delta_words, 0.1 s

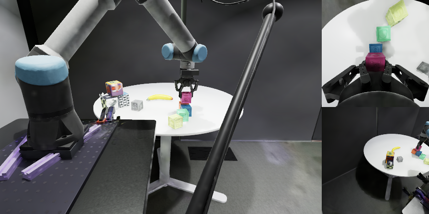R 142 329 1042, 0 100 -1, -100 0 -8, 50. Camera 436, 0 36 93, 100 0 0

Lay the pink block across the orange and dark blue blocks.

R left 2 near 1 tipaway 0 close 40
